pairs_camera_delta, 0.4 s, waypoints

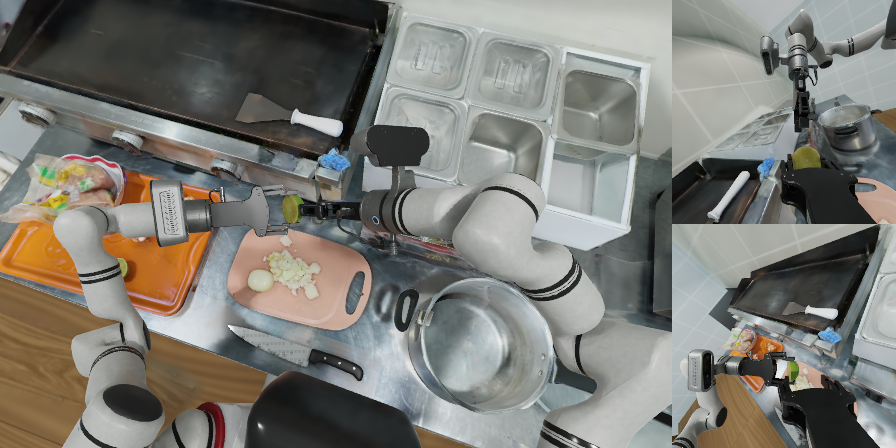R -21 -28 619, -55 -7 84, 84 -12 54, 63. L -83 -27 666, 96 -9 25, 7 99 10, 51. Camera 901, 0 -36 -93

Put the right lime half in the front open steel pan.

R: position x=+0 y=+0 z=+0 | L: position x=+10 y=-1 z=+1 rotation rx=+0.0 ry=+1.0 rz=+0.4 grip=-6
